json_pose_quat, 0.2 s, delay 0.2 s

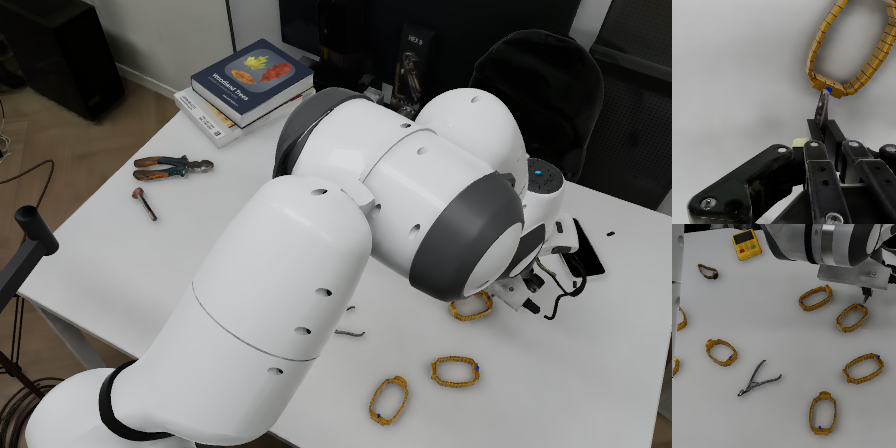R 638 -165 52, 14 -4 -99, 26 97 0, 10. Camera -11 -190 962, 53 32 -79, 52 -85 0
{"arm": {"position": [0.638, -0.165, 0.052], "rotation": [0.074, 0.130, 0.989, -0.009], "gripper": 0.010}}

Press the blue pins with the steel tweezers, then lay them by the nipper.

{"arm": {"position": [0.554, -0.181, 0.080], "rotation": [0.070, 0.160, 0.985, -0.012], "gripper": 0.000}}
